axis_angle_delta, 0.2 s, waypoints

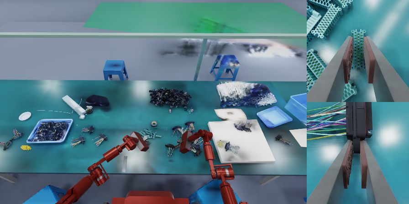R 549 -196 25, 7 47 -88, 96 -27 -7, 8. L 588 39 23, 33 -46 -82, -82 -58 0, 12. Camera -60 -13 1259, 67 1 -74, 1 -100 0

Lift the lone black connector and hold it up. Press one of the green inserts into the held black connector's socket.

right position: 0.0 0.0 1.7; rotation: 0.53 0.59 0.61 0.1; gripper: 0.0
left position: 0.0 0.0 1.7; rotation: 0.06 -0.52 0.85 0.2; gripper: 0.0
